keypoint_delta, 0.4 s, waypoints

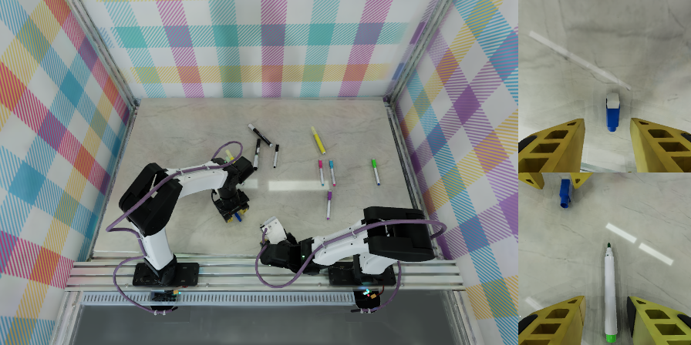R 25 928 282, -38 71 59, 83 -1 56, 33. L -94 926 364, 10 98 -17, 83 1 56, 36. Camera 952, -1 87 50, 100 1 0

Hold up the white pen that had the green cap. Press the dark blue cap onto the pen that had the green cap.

R504509501496502496504501501 L504511502503499504495499499
